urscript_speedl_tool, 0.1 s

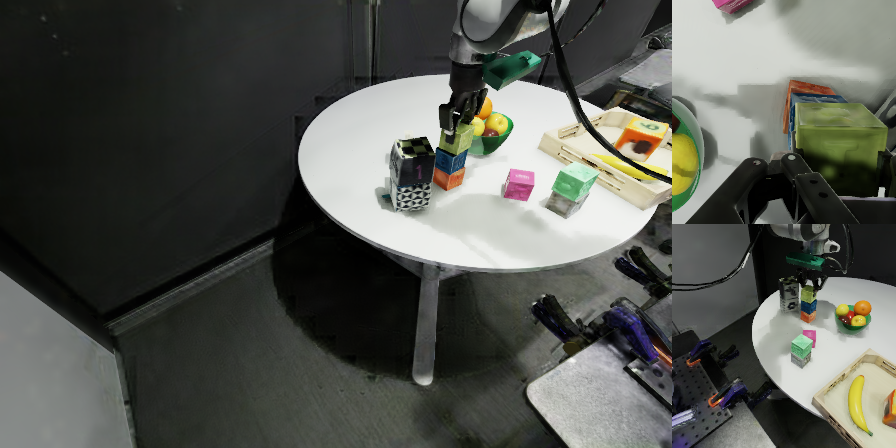R 249 417 680, 0 100 -3, -78 -2 -63, 48. Camera 564, -6 71 70, 100 8 0

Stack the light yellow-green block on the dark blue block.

speedl(in_tool([0.002, -0.001, 0.009, 0.00, 0.00, 0.00]), a=5)
rq_move(230)
